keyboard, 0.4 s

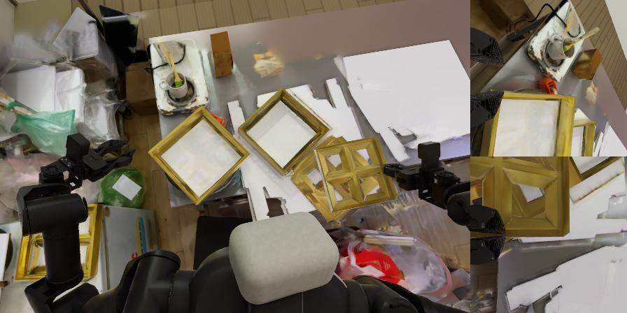R 550 956 192, -10 88 46, 98 1 20, 2. L -350 847 233, 46 68 56, 78 -1 -63, 35. Camera 1102, 0 97 23, 100 0 0

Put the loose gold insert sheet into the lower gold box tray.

R> a30 r3 w65 q7 l2 x2
